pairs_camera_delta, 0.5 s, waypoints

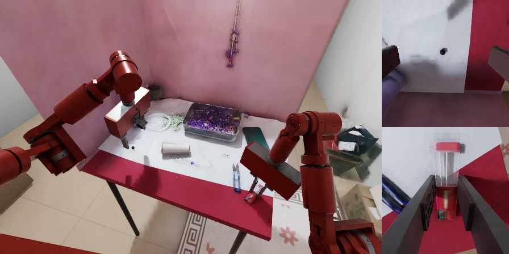R 216 217 605, -6 74 67, 65 54 -54, 21. L -208 32 672, -13 63 76, -41 67 -62, 94. Base. Head 8 41. Camera 575, 0 -75 -66

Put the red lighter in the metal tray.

R: position x=+0 y=-50 z=-4 rotation rx=+5.1 ry=+0.2 rz=+3.3 grip=-21 | L: position x=+0 y=+0 z=+0 rotation rx=+0.2 ry=-0.2 rz=+0.0 | base forward=+0 left=+0 turn_left=+0.0 | head pan=+0.0 tilt=-0.2
